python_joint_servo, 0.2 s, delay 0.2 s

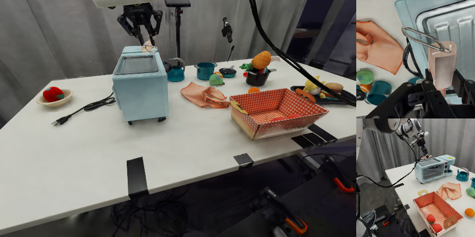R joints 0 30 34 -85 -40 114 75, 683 265 284, 29 -22 -93, 50 86 -5, 32. Camera 141 390 382, 73 -31 -61, -41 -91 -2
arm.servo_j([0.003, 0.516, 0.601, -1.478, -0.704, 1.989, 1.314])
arm.gripper.move(0.032)

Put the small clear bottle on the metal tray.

arm.servo_j([0.150, 0.756, 0.545, -1.161, -0.781, 1.914, 1.303])
arm.gripper.move(0.000)
